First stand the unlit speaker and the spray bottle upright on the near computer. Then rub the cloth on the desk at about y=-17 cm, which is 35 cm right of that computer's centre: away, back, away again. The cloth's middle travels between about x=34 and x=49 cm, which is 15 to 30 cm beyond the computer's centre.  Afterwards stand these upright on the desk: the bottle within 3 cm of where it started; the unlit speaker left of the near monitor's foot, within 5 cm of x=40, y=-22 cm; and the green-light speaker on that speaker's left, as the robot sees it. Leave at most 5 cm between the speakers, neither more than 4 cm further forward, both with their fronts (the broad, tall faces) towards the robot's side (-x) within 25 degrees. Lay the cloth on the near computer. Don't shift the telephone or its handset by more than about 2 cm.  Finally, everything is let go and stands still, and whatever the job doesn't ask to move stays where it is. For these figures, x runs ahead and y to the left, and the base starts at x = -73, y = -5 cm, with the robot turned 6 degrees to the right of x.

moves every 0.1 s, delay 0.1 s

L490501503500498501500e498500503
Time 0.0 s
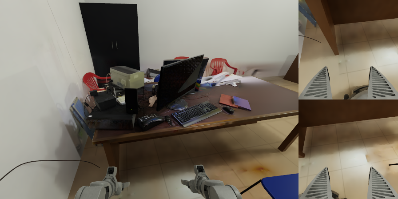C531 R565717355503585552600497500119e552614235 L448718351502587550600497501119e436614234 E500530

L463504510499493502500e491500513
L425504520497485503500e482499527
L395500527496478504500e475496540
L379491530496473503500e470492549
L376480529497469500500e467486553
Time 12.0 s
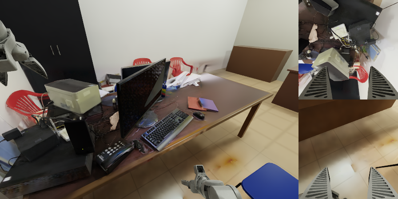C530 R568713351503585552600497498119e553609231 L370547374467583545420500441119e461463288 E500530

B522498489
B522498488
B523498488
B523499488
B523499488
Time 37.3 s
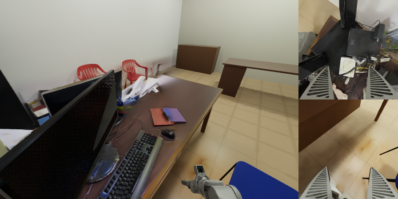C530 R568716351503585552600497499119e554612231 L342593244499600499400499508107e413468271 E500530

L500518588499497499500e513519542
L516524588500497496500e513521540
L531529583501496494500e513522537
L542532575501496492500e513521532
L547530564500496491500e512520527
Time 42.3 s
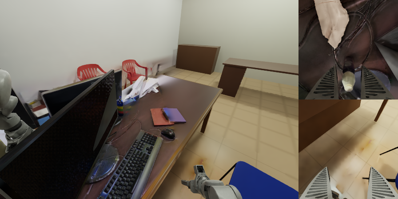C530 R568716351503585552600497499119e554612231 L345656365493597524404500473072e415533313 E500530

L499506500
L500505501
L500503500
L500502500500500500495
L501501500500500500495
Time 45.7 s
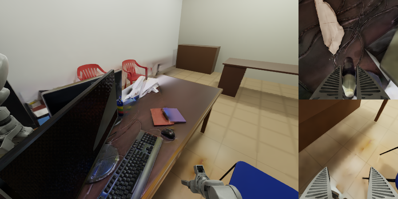C530 R568716351503585552600497499119e554612231 L343643354493598516403497474041e419521313 E500530

L500425452497497499500e518441492
L503423449499494499500e518441486
L507428449500493499500e519444483
L510438456502493498500e517452481
L510454466503494498500e513464483
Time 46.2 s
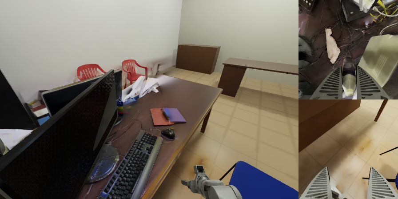C530 R568716351503585552600497499119e554612231 L343610328493599509406496467041e426496309 E500530

L508472481502496499500e508478489
L505488494e504490495
L502497500
hold
hold
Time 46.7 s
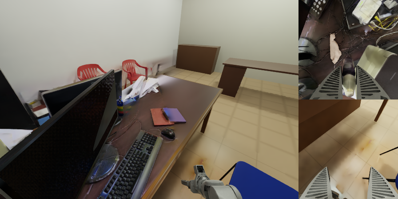C530 R568716351503585552600497499119e554612231 L346598318494599511408499461041e429486304 E500530

hold
L496499489500498500500e496498497
L487498458500494500500e490493492
L482497420500488500500e483488484
L490499391500483499500e478484477
L507503378501480498500e476482472
L528508381504478496500e475481468
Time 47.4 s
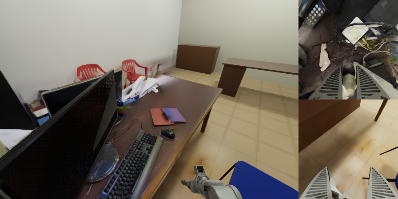C530 R568716351503585552600497499119e554612231 L339595288491599509415497447041e424482299 E500530

L544513396506478495500e476483466
L553515421507481495500e480486468
L550514448506485496500e486489474
L533510474505491497500e492494484
L513505491502496499500e496498493
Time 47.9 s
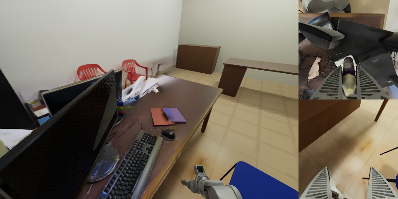C530 R568716351503585552600497499119e554612231 L359600239494599514441508420041e413474283 E500530

L504502499
hold
hold
hold
hold
hold
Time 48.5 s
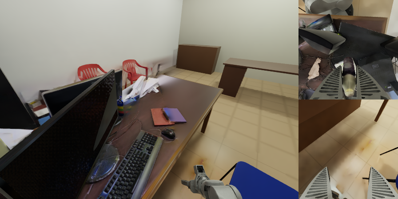C530 R568716351503585552600497499119e554612231 L361601237495599515442509419041e412474281 E500530

L497508498e495502497
L492526492500501503500e482508491
L487546485500501506500e469516484
L488560483500499507500e461523478
L491562483500497507500e460527476
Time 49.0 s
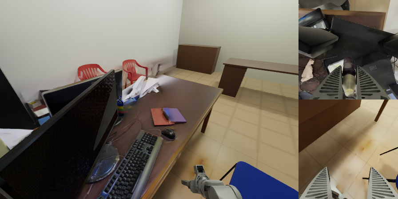C530 R568716351503585552600497499119e554612231 L356613233488598514441504419041e405477278 E500530

L496553486500496506500e467526478
L500535492500497504500e479519485
L502516497e490509493
L502504499
hold
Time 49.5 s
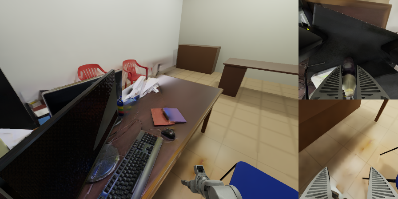C530 R568716351503585552600497499119e554612231 L354631228480597513444500417041e393486271 E500530

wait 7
L500501500
L500502500
L500503501
L500503502
L500503502
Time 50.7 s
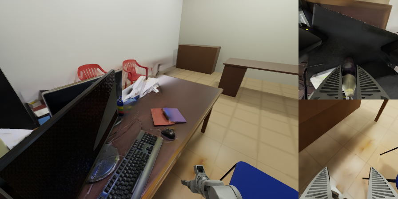C530 R568716351503585552600497499119e554612231 L355631228480597513444499417041e393486270 E500530

L500503502
L500503502
L500503502
L500503502
L500503502
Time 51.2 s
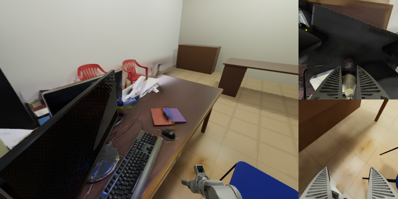C530 R568716351503585552600497499119e554612231 L355633228480597513444499417041e392487270 E500530

L499502502
L499501502501501500531
L499500502501501500531
L501500502500500500520
L501500502500500499505
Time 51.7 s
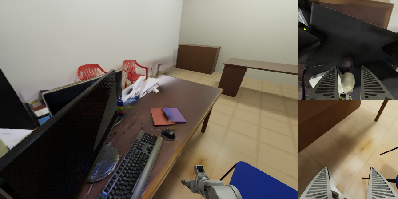C530 R568716351503585552600497499119e554612231 L355633228479597513444500417069e392488270 E500530

hold
hold
hold
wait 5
L499496501e502497500
L496484502e509488503
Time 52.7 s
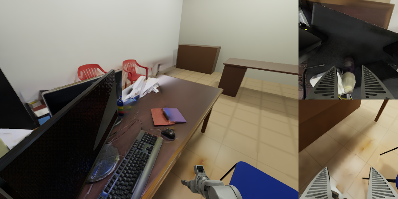C530 R568716351503585552600497499119e554612231 L355633228480597513444500417071e392488270 E500530

L494469503500499501500e520476505
L493455504499497502500e531466507
L495445507500496502500e542459507
L497437509501495503500e550458505
L501435511503494503500e555460502
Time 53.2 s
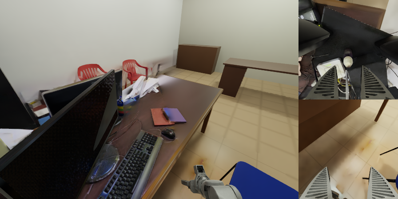C530 R568716351503585552600497499119e554612231 L353614230478597512449499414071e406474273 E500530

L506437512504494503500e558464499
L509443513504494503500e557471497
L510452512505494503500e551478496
L509464509504496503500e540485495
L507479506503498502500e526492496
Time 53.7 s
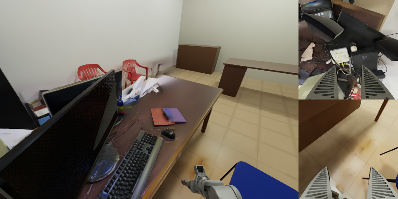C530 R568716351503585552600497499119e554612231 L357587235472595515459503409071e430459272 E500530

L503491503e512496498
L502498500
hold
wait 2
L500501500499501500500e500501502
L494504504497503500500e497504507
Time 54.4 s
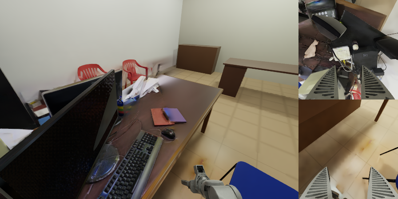C530 R568716351503585552600497499119e554612231 L358583236471594517460504408071e435458272 E500530

L487509509494506500500e494507513
L480513514491509500500e490511518
L476519521489511500500e488515522
L474526530489513500500e486518525
L476533539489515499500e485521527
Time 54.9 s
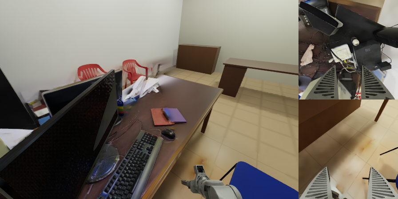C530 R568716351503585552600497499119e554612231 L352588244473596510449495414071e433462278 E500530

L480541549490516499500e485524527
L488549558493516498500e486526527
L497555565495515497500e486528526
L506558570497515497500e488528524
L517559571499513497500e490527521
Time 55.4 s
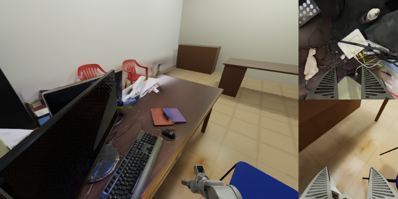C530 R568716351503585552600497499119e554612231 L346613277479598504424486436071e426475292 E500530

L526558572501511496500e491525519
L532553568503510496500e491524516
L535546562504508496500e492521513
L534538554504505496500e493518510
L529530545503503496500e494515508
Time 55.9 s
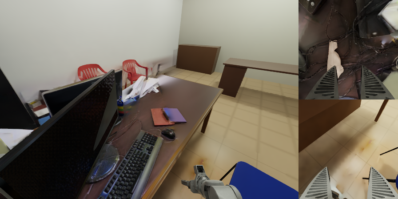C530 R568716351503585552600497499119e554612231 L361637310487599511413494451071e423485300 E500530

L523521532503502497500e495511506
L513513517e497507503
L503506507e499503501
L499502502
hold
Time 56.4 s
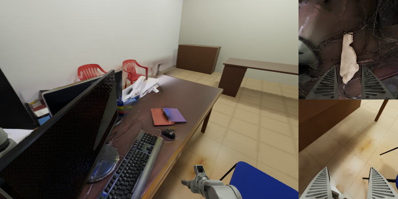C530 R568716351503585552600497499119e554612231 L371646325492598516411500454071e421490303 E500530

hold
hold
L499506501500499500527
L498512501500499500527
L497515501500499500515
L498516500
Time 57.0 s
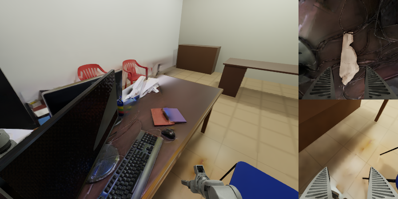C530 R568716351503585552600497499119e554612231 L371649325492598515411500454096e420492304 E500530

L498514500500499501500
L498513500
L498513500500498500500
L497513500
L498512500
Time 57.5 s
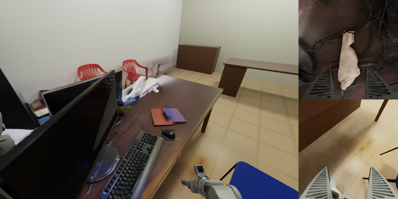C530 R568716351503585552600497499119e554612231 L371656326492598515412500452097e418497306 E500530

L498510500
L498509500
L498507501
L498507501500499500500
L498507501
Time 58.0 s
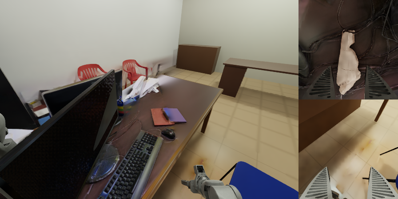C530 R568716351503585552600497499119e554612231 L370660326492598515413500451097e417501307 E500530

L499507499
L499506500500499501500
L498505501
L499505500
L498504500
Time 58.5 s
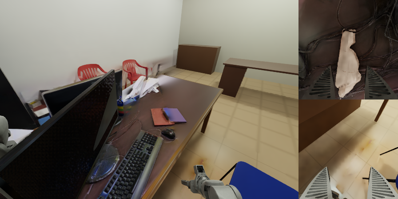C530 R568716351503585552600497499119e554612231 L370663326491598515413500450097e416503307 E500530

L498504501
L499503501
L499503500
L499503501500499500500
L499503501
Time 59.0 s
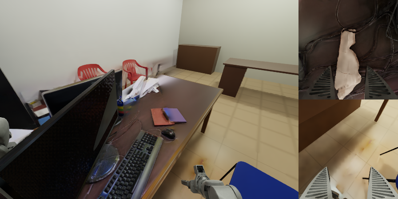C530 R568716351503585552600497499119e554612231 L370665326491598515413500450097e416505308 E500530

L499503500
L500503499
L500503499
L499503499
L499503500
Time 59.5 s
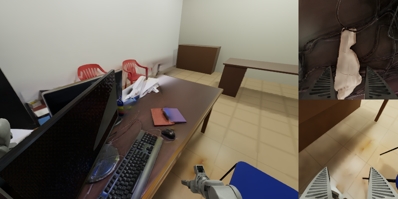C530 R568716351503585552600497499119e554612231 L370666326491598515414500450097e416506308 E500530

L499503501
L499503501
L499502500
L499501500500499500491
L499500501500499500491
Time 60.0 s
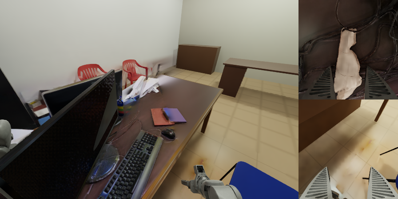C530 R568716351503585552600497499119e554612231 L370667326491599515414500450097e415507308 E500530

L499500500500499500483
L499500499500500500483
L498500499500500501483
L497500498500500501483
L496501497500500501483
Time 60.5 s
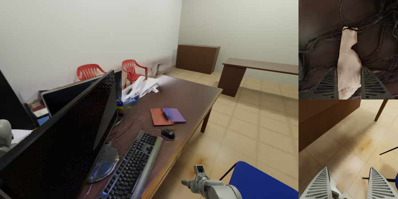C530 R568716351503585552600497499119e554612231 L371667327492598516414501449066e415507308 E500530

L494500497499500501483
L495499497499500501483
L494500496499500502483
L494500496499499502483
L496500495499499501483
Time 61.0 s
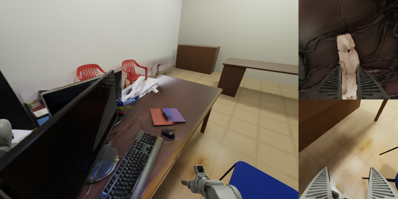C530 R568716351503585552600497499119e554612231 L371667328492598516414501449043e416506308 E500530

L496501495499500501483
L497501494499500501483
L497500493498500501483e498504501
L497500494499500500483
L499499496499500500491e498504500
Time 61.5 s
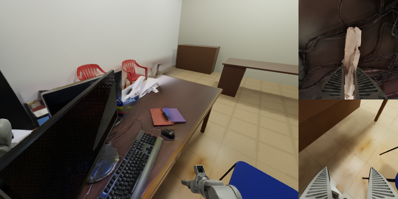C530 R568716351503585552600497499119e554612231 L370666327491598516414500449027e416506308 E500530

L500500499500500500491
L500500499500500500491e498505501
hold
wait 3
L504500497501499501490
L508500493
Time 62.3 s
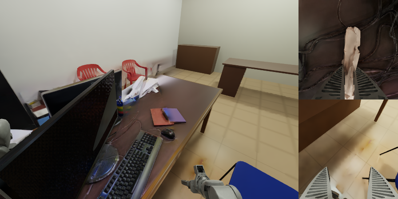C530 R568716351503585552600497499119e554612231 L370666326491598516414500449026e416506308 E500530

L510500490501498501490
L510500489502498502490
L508500492
L508500492501498501490
L509499491502498501490
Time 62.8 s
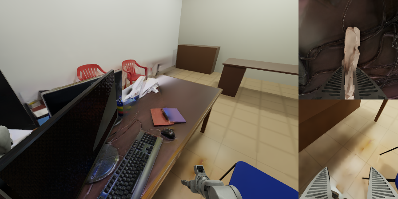C530 R568716351503585552600497499119e554612231 L374666322489598518415500447026e416503307 E500530

L510500490502498501490
L510500489502498502490
L508500492
L510501492501498501490
L510501491501498501490
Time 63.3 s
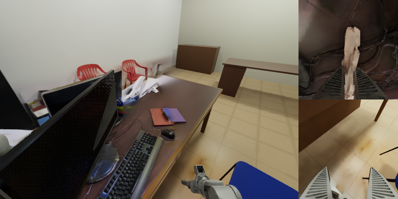C530 R568716351503585552600497499119e554612231 L379666317485597521417500444026e415502306 E500530

L512501489502498501490
L513501488502498501490
L510501490
L502501498
L494501505
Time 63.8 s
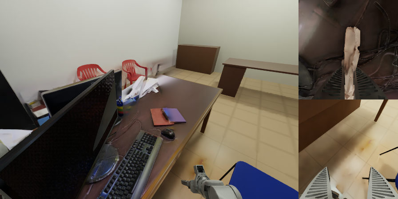C530 R568716351503585552600497499119e554612231 L383666314483596524419500442026e414502306 E500530

L490501509
L489501511
L491501509
L492501508
L491501509
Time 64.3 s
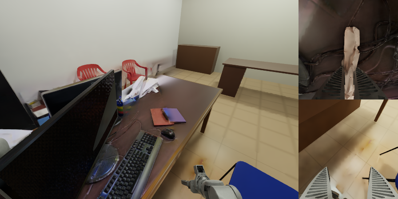C530 R568716351503585552600497499119e554612231 L379666318483596523419500442026e414502306 E500530

L489501510
L490501510
L492501508
L492501508
L491502509
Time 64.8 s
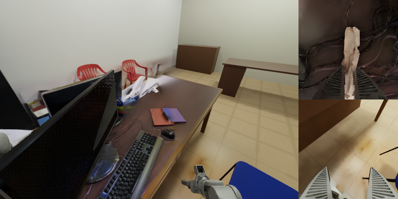C530 R568716351503585552600497499119e554612231 L374666323483596523419500442026e414502306 E500530

L490502510
L491501510
L493501509
L493501509
L492502509
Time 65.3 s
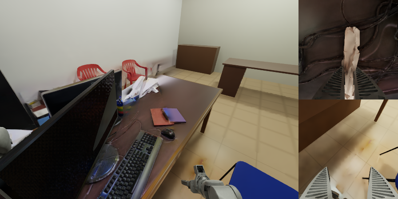C530 R568716351503585552600497499119e554612231 L368666327483596523419500442026e414504306 E500530

L491502510
L491502510
L492501509
L492501509
L492501510
